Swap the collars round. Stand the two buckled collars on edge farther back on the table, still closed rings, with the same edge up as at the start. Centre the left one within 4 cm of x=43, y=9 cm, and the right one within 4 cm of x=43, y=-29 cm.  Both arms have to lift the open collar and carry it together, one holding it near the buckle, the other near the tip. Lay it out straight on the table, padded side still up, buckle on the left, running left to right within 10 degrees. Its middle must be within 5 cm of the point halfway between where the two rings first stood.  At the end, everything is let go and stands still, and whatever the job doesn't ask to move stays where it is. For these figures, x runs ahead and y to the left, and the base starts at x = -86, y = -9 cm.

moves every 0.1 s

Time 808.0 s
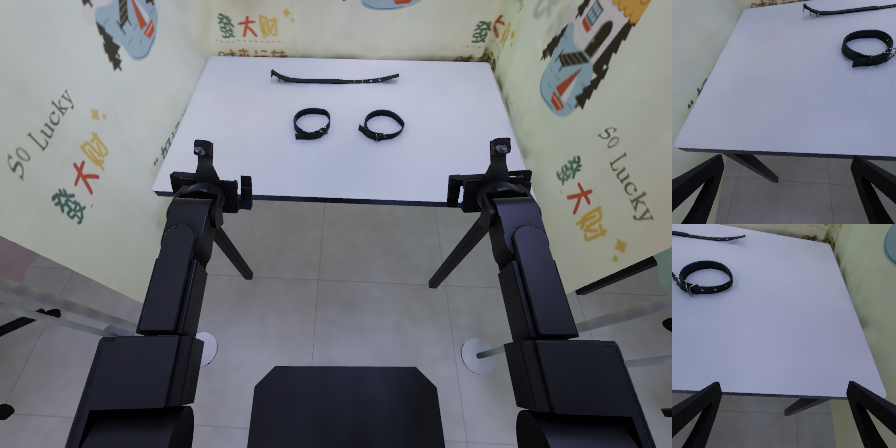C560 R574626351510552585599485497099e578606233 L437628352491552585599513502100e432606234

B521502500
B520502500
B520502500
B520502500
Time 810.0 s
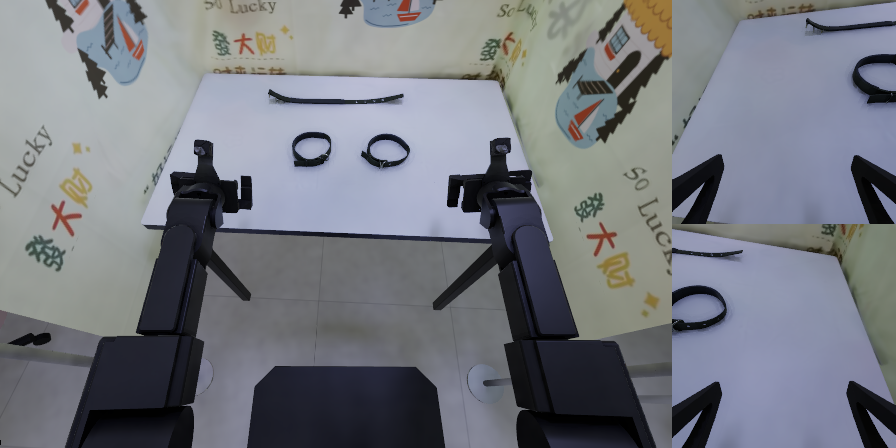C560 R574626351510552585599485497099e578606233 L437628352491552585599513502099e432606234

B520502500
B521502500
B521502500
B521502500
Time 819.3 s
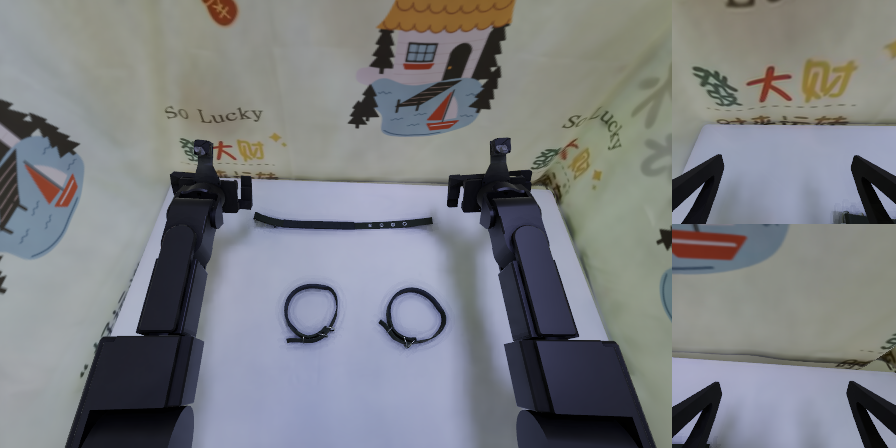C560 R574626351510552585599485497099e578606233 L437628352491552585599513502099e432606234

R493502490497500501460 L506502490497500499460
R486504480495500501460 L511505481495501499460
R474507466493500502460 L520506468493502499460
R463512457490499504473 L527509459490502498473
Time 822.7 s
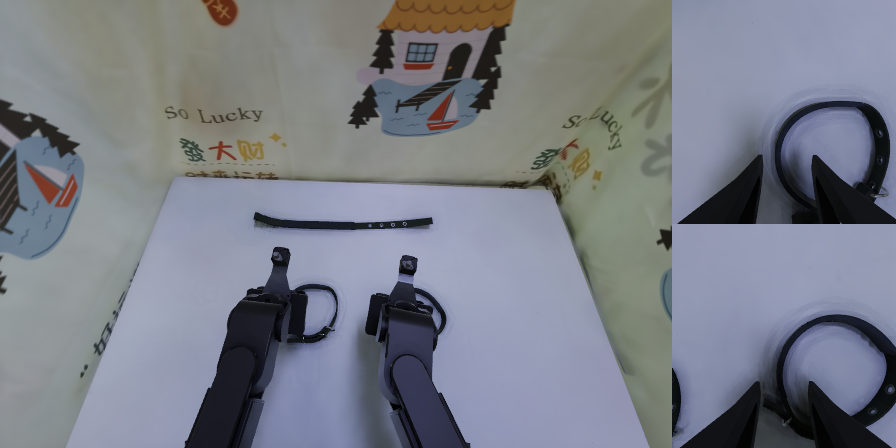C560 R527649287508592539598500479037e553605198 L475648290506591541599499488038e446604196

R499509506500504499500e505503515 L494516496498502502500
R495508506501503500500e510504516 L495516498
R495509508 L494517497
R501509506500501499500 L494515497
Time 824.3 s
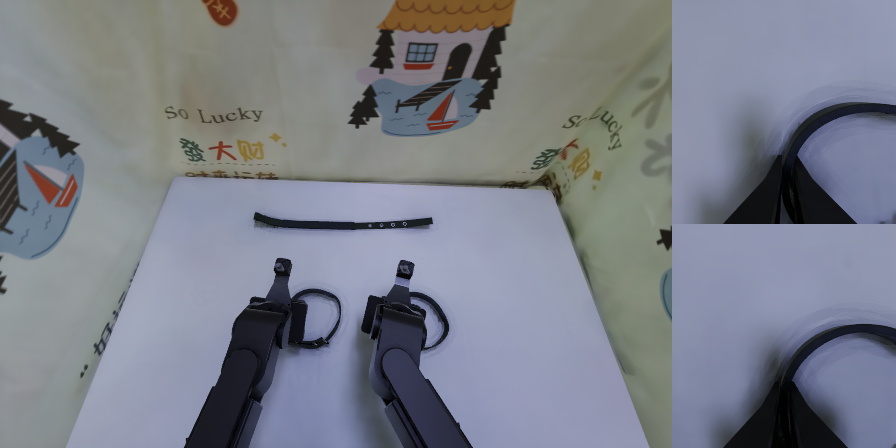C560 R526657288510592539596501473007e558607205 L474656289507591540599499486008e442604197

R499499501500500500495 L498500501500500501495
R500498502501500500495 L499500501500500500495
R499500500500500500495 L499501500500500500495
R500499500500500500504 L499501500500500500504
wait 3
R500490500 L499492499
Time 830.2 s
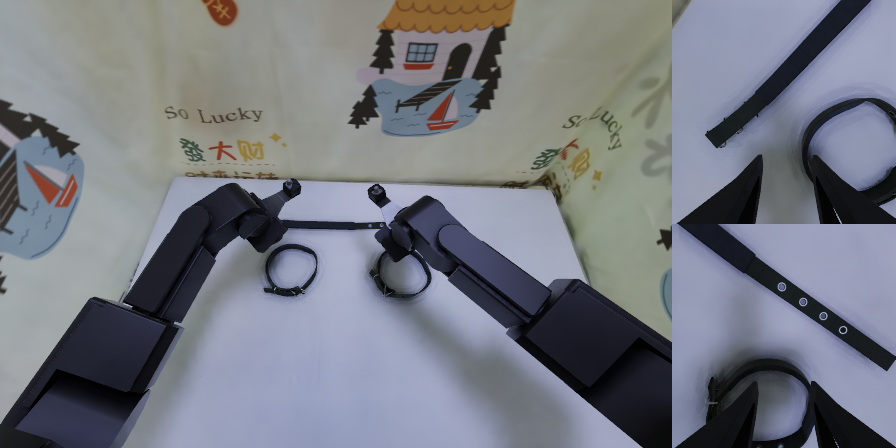C560 R531644322496596526578487562041e593593259 L465642327512596526564513424038e417597248

R521498520496471492500 L494508512495524510500e482476540
R522498521496472492500 L493508511495523510500e485474540
R521498521496472492500 L490508511494523511500
R519498521496472492500e509464538 L493508512494523510500
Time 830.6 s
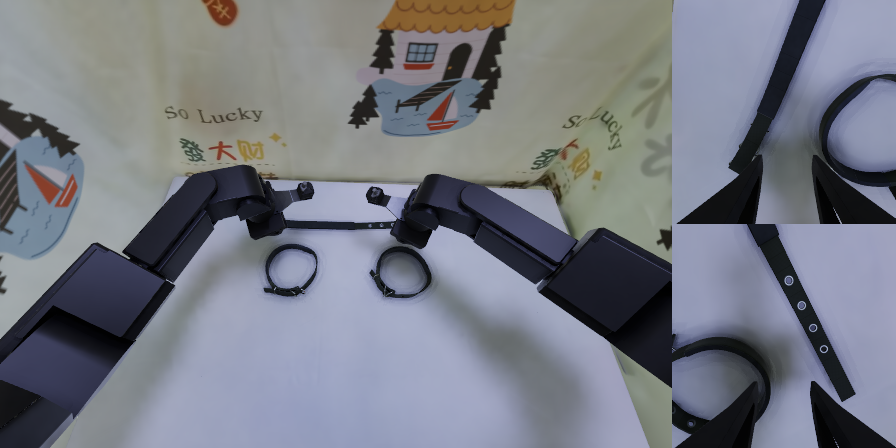C560 R537644327494598517541487590041e600581272 L466642331508598518531514406038e413589263

R521499521496472492500e505464537 L493507512494523510500
R522499521496472491500 L491507511495522510500
R522500521496474491500 L490507512495521511500
R514500515498486494500 L492507506496512507500
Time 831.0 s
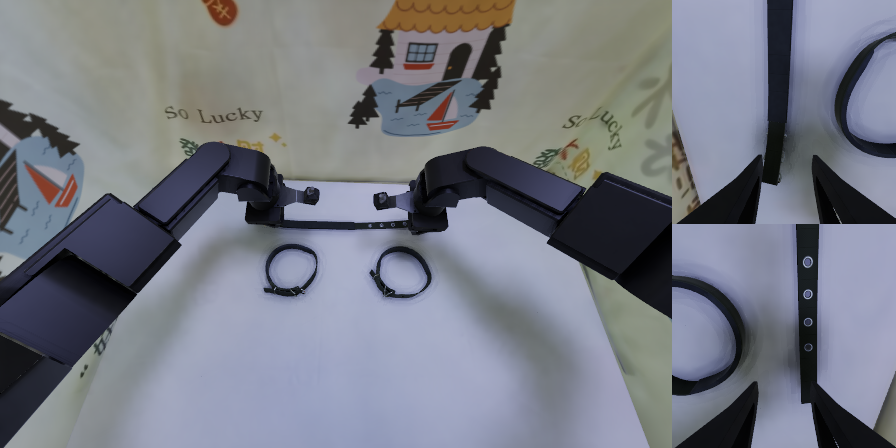C560 R543644333497600508502492600041e601570284 L465642336502599512499512401038e414581276

R507499511501498496500 L493506502498502504500
R498500502 L495507496
R496500500 L496508495
R496500500 L497507495
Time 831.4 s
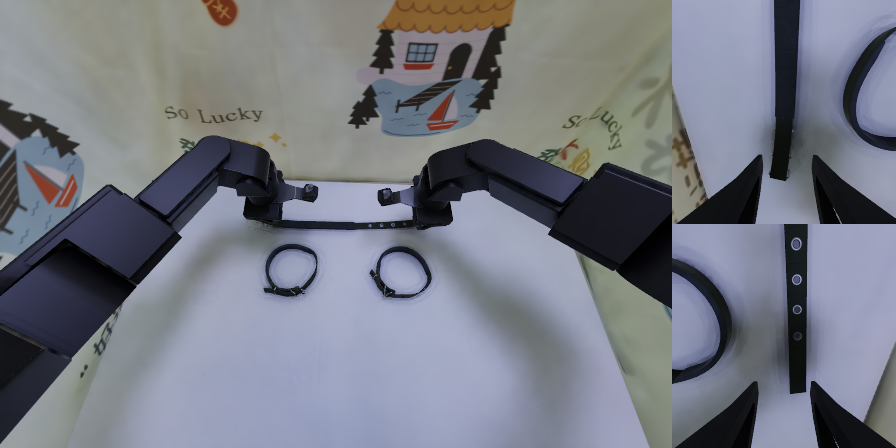C560 R545643335499600509502491600041e601568285 L464642338501599512497512401038e414579278

R495500500 L496507495
R496500500 L497506496
R496500500 L498504497
R495500499 L499503497
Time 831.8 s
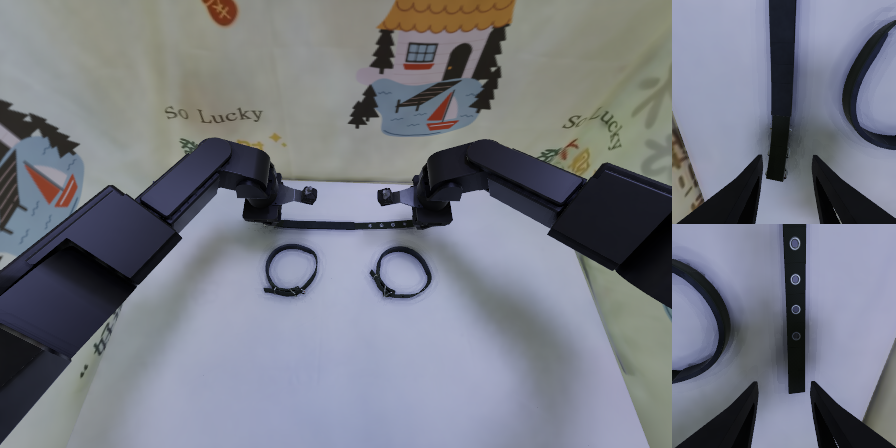C560 R545643335499600509502491600041e600568285 L463643337500599511498511401038e415579278

R496500499 L500502498
R498500499 L500501498
hold
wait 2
Re498511491
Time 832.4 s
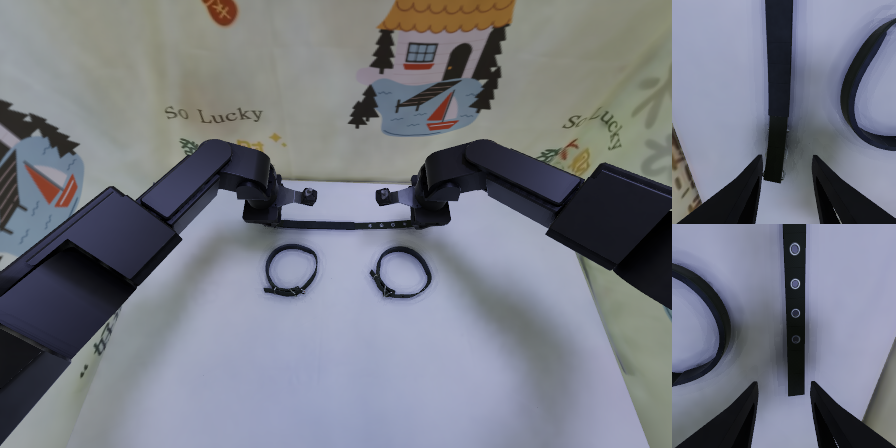C560 R545643335500599510501490599041e600569285 L463644337500599510498510401038e415580278

Re494523483
R496500498499501503500e489531478
Re486530479
R503498503e486527480
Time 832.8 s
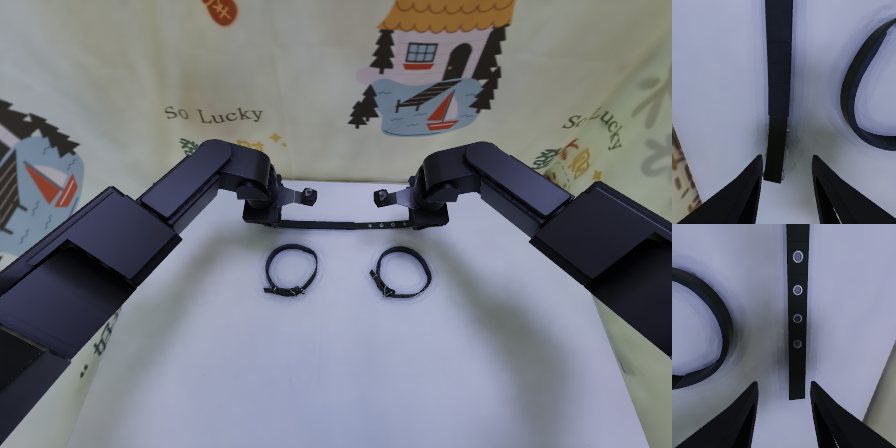C560 R543643335498600510500490600041e597577280 L463644337500599510498510401038e415580278

R504500501
R504503497
R506502497
R505501499
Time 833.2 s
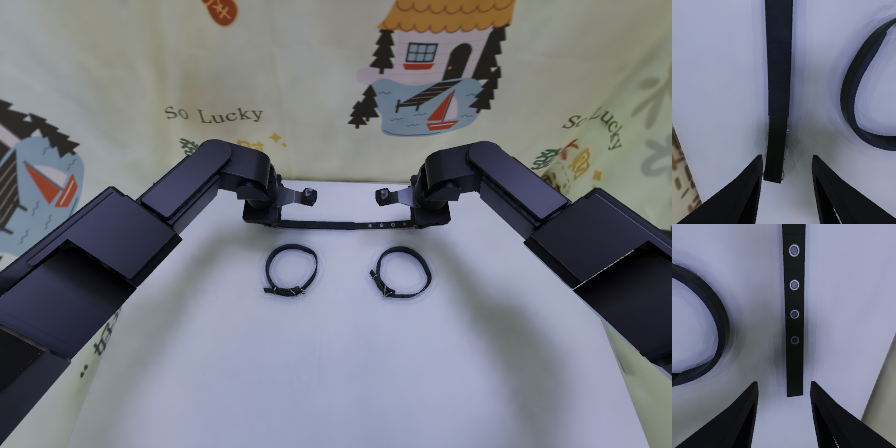C560 R544643335499599510501490599041e595580277 L463644337500599510498510401038e415580278

R500500498
hold
hold
hold
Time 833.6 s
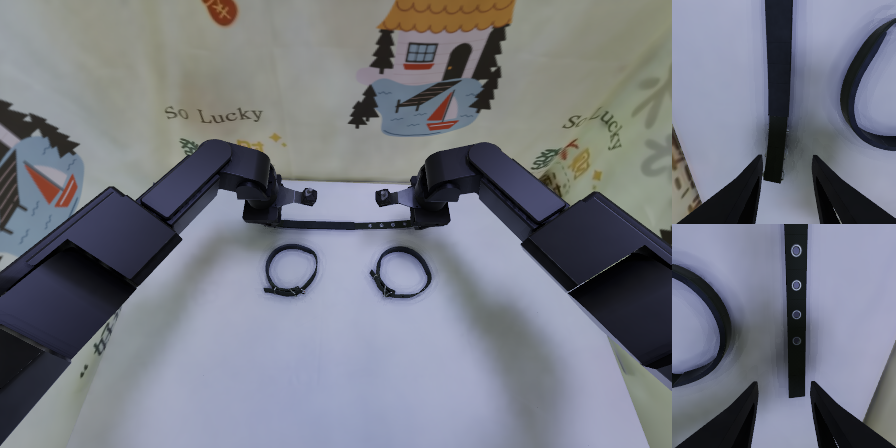C560 R544644335499600510501490600041e594582276 L463644337500599510498510401038e415580278

hold
hold
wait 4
R502506506 L495502505
R504512511 L489506510
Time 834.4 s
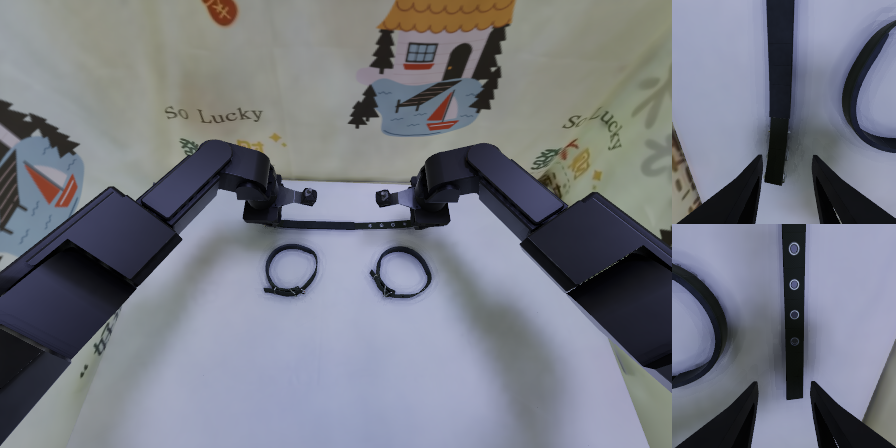C560 R544645335499599511500489599041e594582276 L463644337501599511498511401038e415580278

R506519512 L484512512499501501500
R507517514 L486513513
R505513513 L489510513
R504508509 L492510508
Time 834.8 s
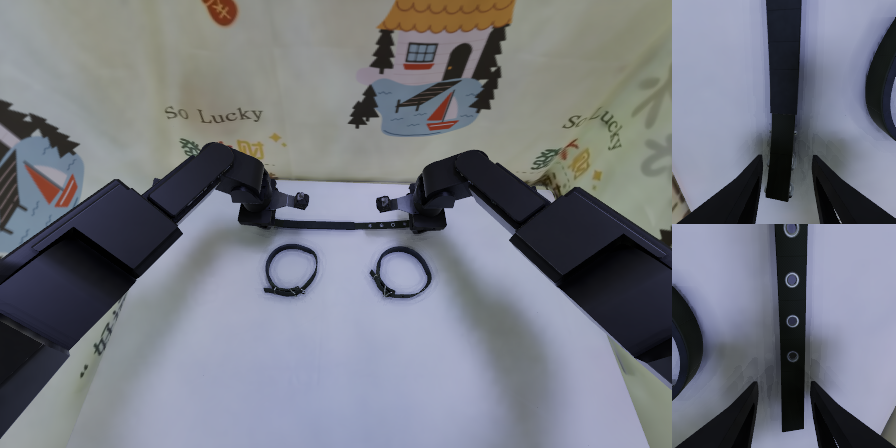C560 R545653337498600509500491600041e591581279 L459651339501600509496509401038e415577280

R502504506 L496508506
R502501506 L500506506
R501500507 L503504506
R501499507 L504502506
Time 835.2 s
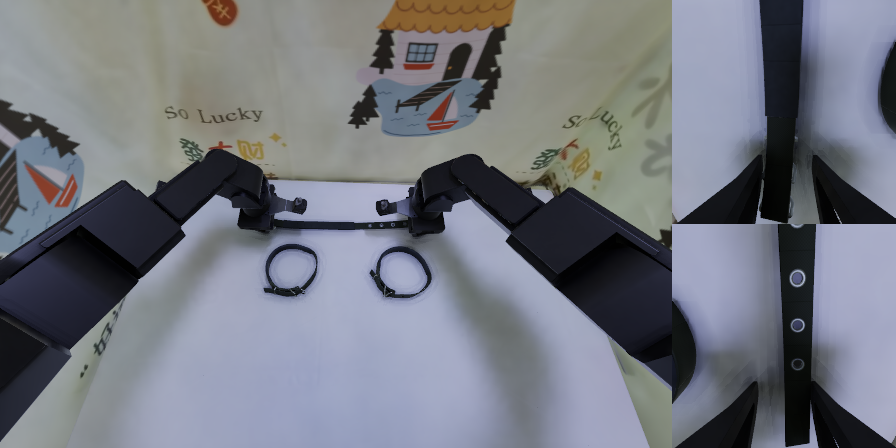C560 R546657337499600508501492600041e590581280 L457656339500600509496509400038e416577281

R501499507 L503502506
R501499507 L502503507
R502500506 L503502507
R502500506501501499494 L503502506501500501488
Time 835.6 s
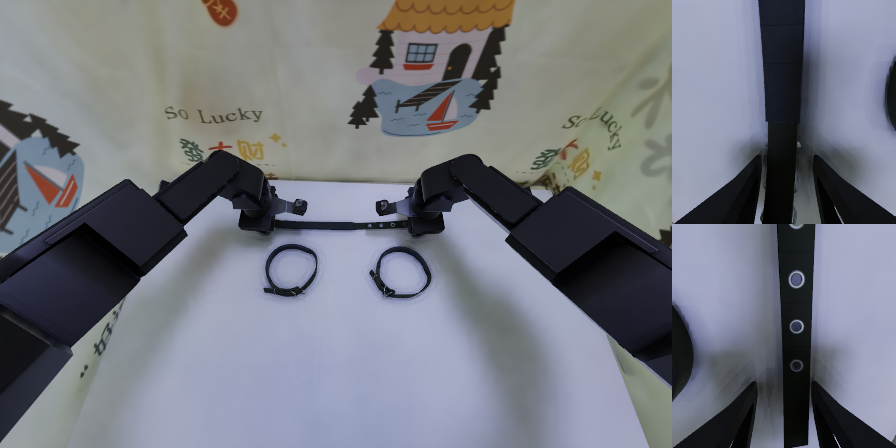C560 R546657338498600509500491600042e590581280 L457657339501600509496509400040e416577282

R502500506501501499494 L502502505501500501494
R502500505501501499488 L502500504501499501488
R501497507502501500488 L502499506501499501488
R502497506501501500488 L503500503500500500494
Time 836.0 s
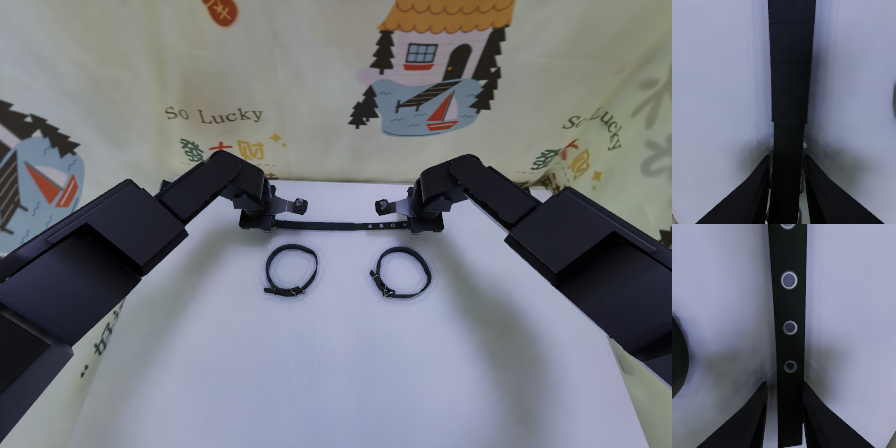C560 R546657338499600509501491600024e590581280 L457657340500599510496510401026e417577282

R502497503500500500488 L503499503500500499488
R502497504500500500488 L503500502500500500494
R502498503501501500490 L503500503500500500494
R502498503501501500491 L503500502500500500494
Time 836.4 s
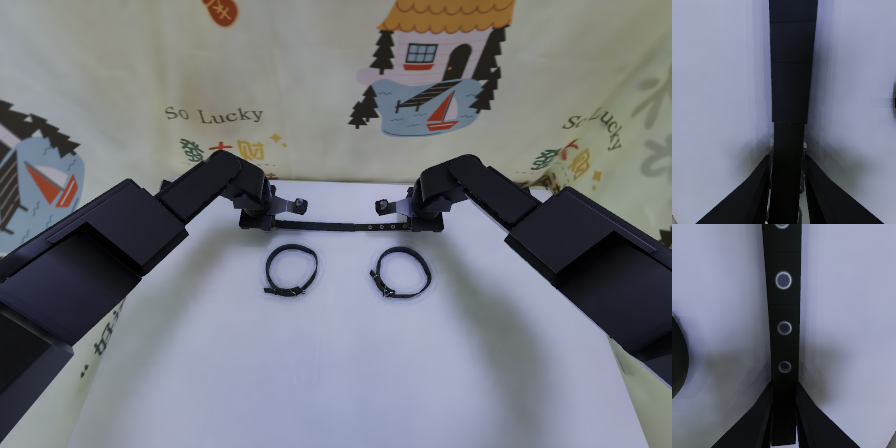C560 R546657338499600509501491600016e590581280 L457657340500600510496510401026e417577282

R501497503500500500494 L503500501500500500504
R502498503500500500494 L503500501
R503498504501500500504 L503499502
R503498503 L503500502
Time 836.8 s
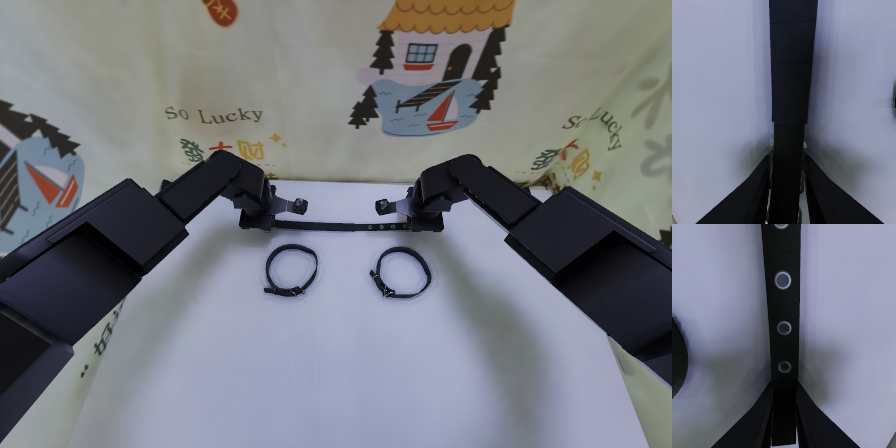C560 R546657338499600509501491600016e590581280 L457657340500600510496510401026e417577282

R502498503 L503500501
R500498502 L502500501
R500498501 L503500501
L503500501
L503500501
L503500501
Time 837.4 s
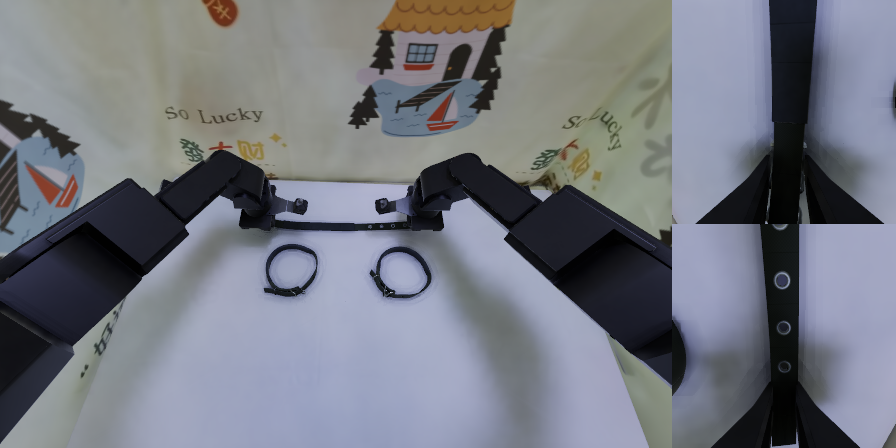C560 R545657339499600510500490600016e590580280 L457657340500600510496510401026e417577282

R501489500 L503488501
R501477500 L503477502
R502465492 L504463495
R504460482 L506455486503500498500
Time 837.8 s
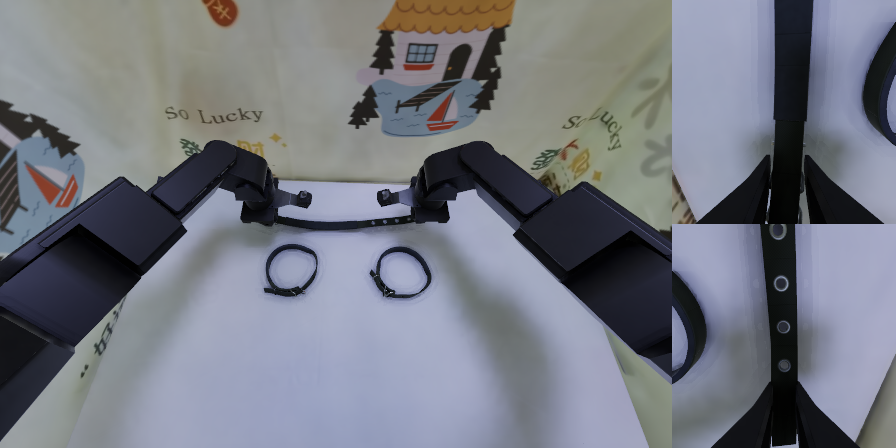C560 R547646338501600510501490600016e593581278 L460648338500600508497508400026e416578280

R504477470 L503472473503501498500
R504496461 L501489465502500499500
R505504457499498501500 L503497460
R504502470 L502496474
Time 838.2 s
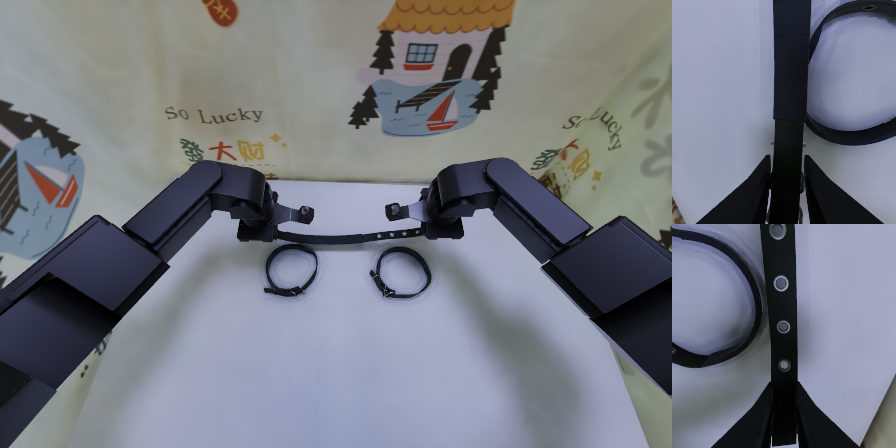C560 R548643327500599510499490599016e600584269 L462645326500600508498508400026e411583270

R504500473 L502493476
R504499470e519498481 L500493472
R507502460499499501500e523497476 L503496462502500500500
R508504468498497499500 L502498471e485498483
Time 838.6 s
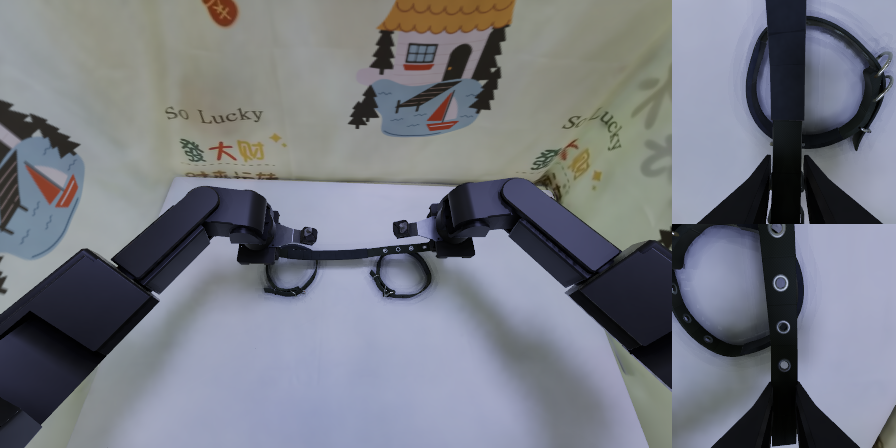C560 R551642316500599511499489599016e607584261 L464645313500600509499509400025e407587260

R503503469 L502494474e484494487
R501501466 L498493472502501501500
R506503457499498500500 L504493463
R506504466e517493483 L504499468
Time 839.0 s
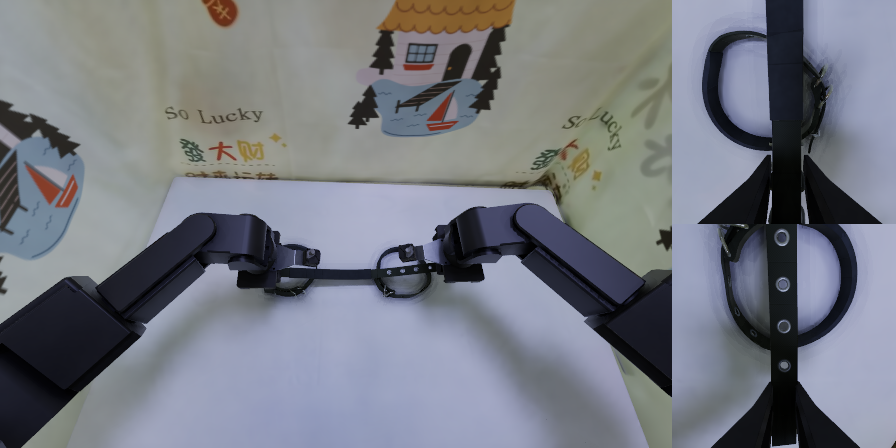C560 R552643305499599510498490599016e611584253 L466644302501600509500509400024e404587254

R505502470e517491486 L502497472501500500500e487494489
R506500469 L501496470501499501504e485493489
R506500463500497500500 L501496462
R503505465498498501500 L503499469
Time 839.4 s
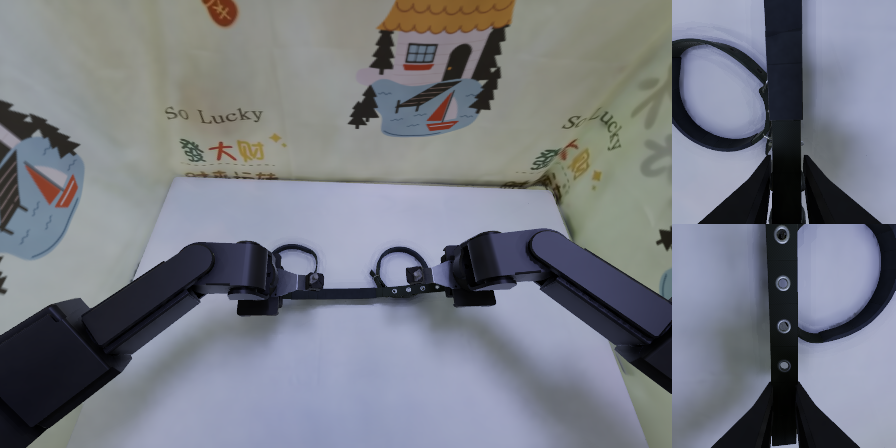C560 R554643294499599510497490599016e617581248 L468644291501600509502509400024e401587249

R504512476 L502507479
R503517485e503500492 L498512488e494496496
R504520482e502500492 L498516485e495497497
R506519482498499498500 L495515486
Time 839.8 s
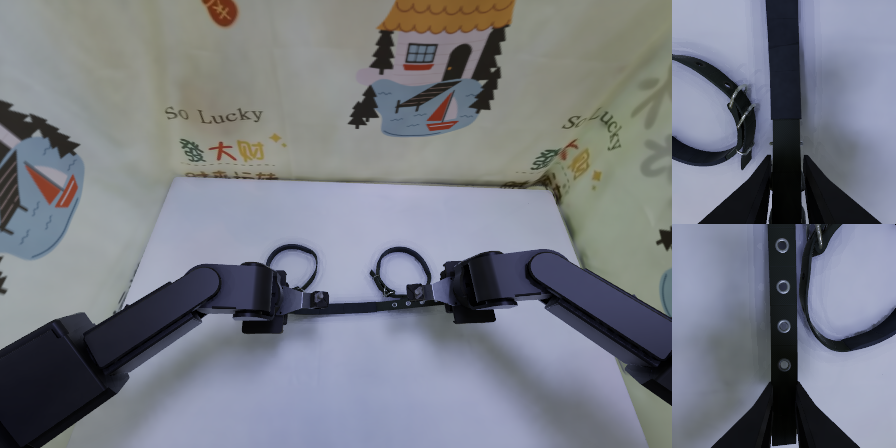C560 R554647291497599512496488599016e618581245 L470648286501599511500511401024e400587247

R506514487 L494510492
R504513489497500499500 L494510494
R504513491 L495510497
R503514492 L496511497
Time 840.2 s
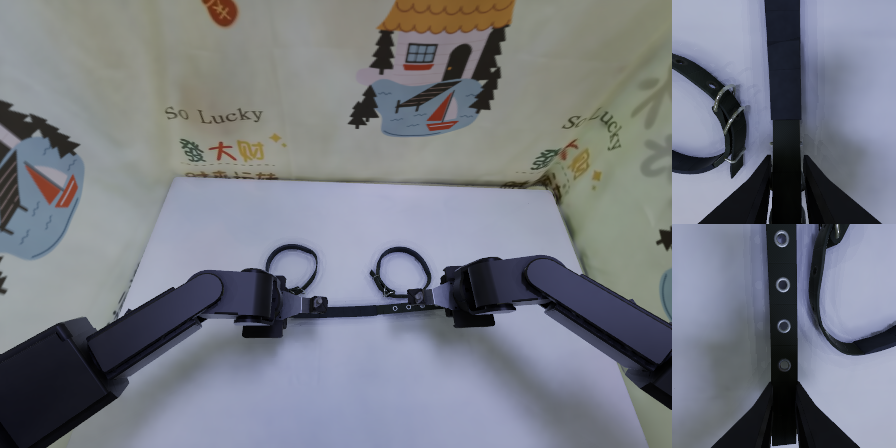C560 R554650290497599511496488599016e618581244 L469651286501599511500511401024e400588246

R502514491 L496510496
R501513491 L496509496e497497503
R501512491 L496508496e497496503
R499511491 L496506498
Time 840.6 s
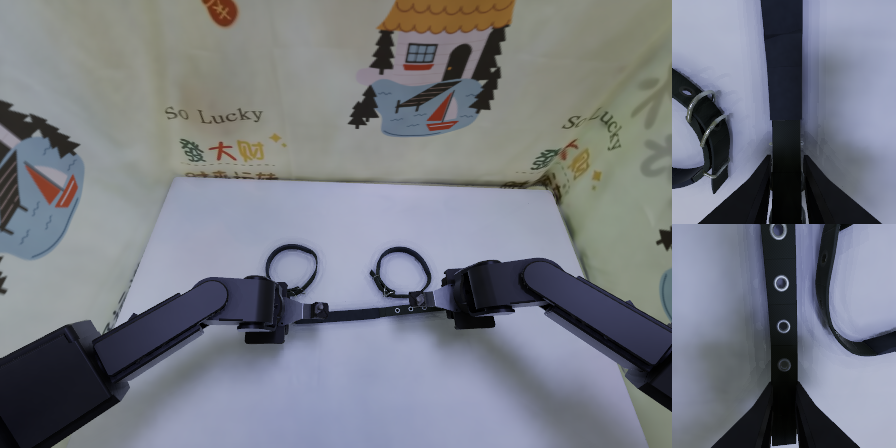C560 R556652290498599511495489599016e618581244 L469655283501600509501509400024e401588246

R498509492 L496503503
R497509492 L496502504
R497508492498500500526 L496501503501500501519
R497507492498500500526 L495500504501500501519
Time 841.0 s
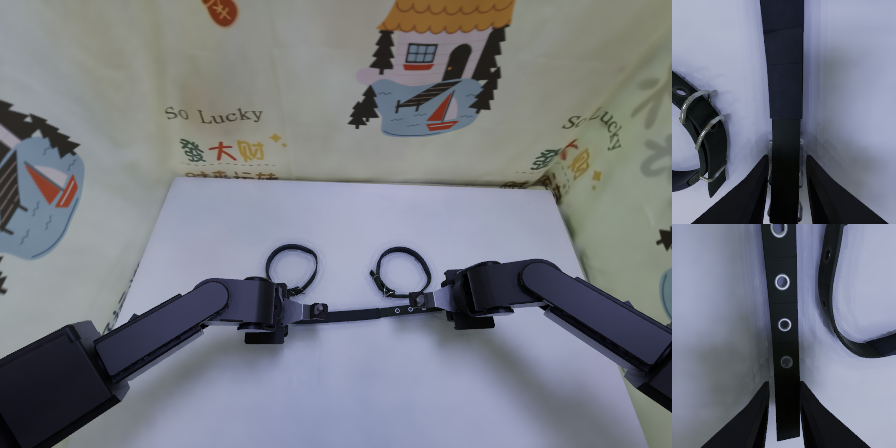C560 R556653290499599511496489599031e618582244 L469656284501600509501509400035e401588246

R496506492499500500519 L496499503501500501514
R496506492 L497499503
R495506491 L497499503
R496504493 L498499502
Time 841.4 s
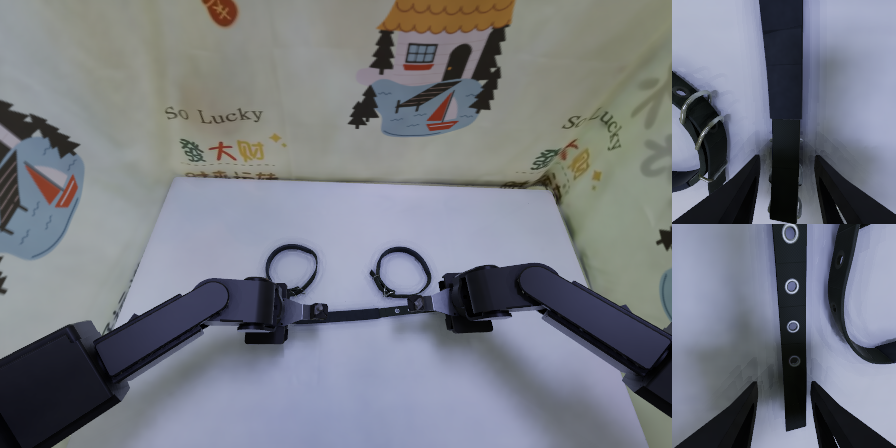C560 R555654288498599510495490599041e617582243 L469656284501600509501509400042e401588246

R499502497 L498499503
L498499502
L498499501
L498500500
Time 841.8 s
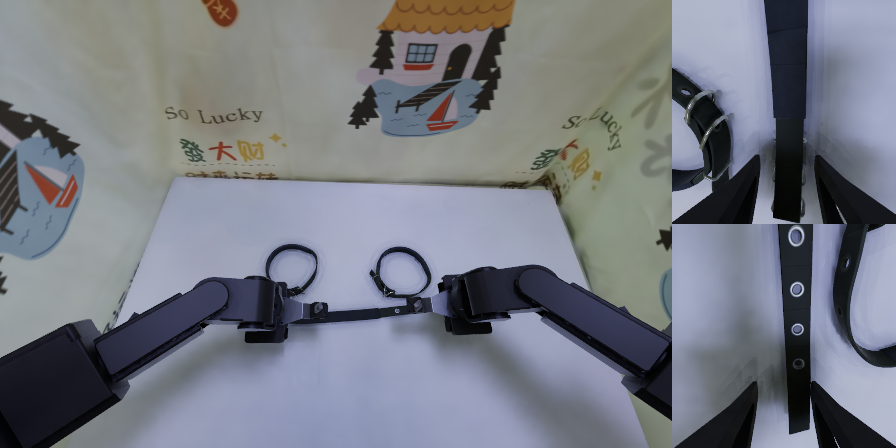C560 R555655287498599510495490599041e617582243 L469655284501600510501510400042e401588246

L498500500
hold
hold
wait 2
R500487501 L500487500
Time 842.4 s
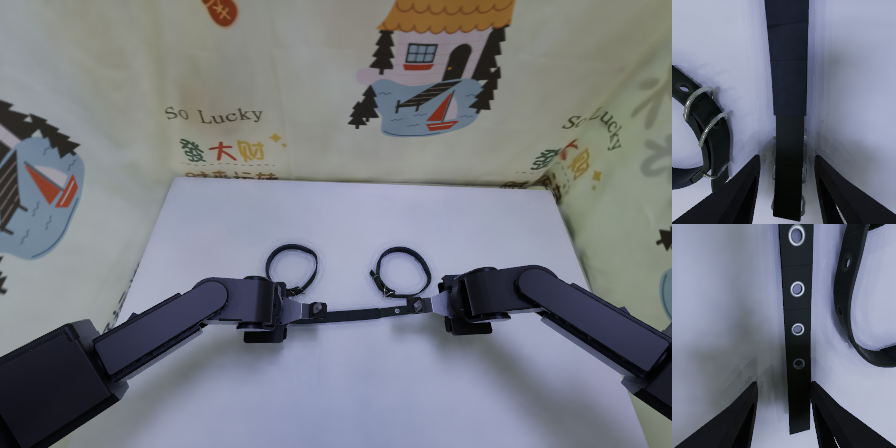C560 R556655287500600510495490599041e617583243 L468655284499600509501509400042e400587246

R500474501 L500474500
R493467505502513505500 L502467507503491495500
R493466511506525506500 L503468515506481492500
R488479511506530507500 L500480517505477491500
